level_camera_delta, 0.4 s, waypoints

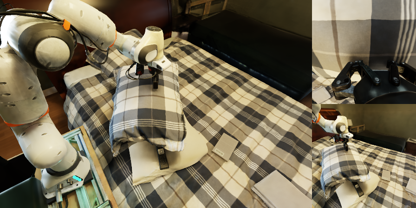R -3 640 710, 0 100 2, -2 -2 100, 63. Camera 997, 0 75 66, 100 0 0

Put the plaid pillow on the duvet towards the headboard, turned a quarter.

R421536670497553502460
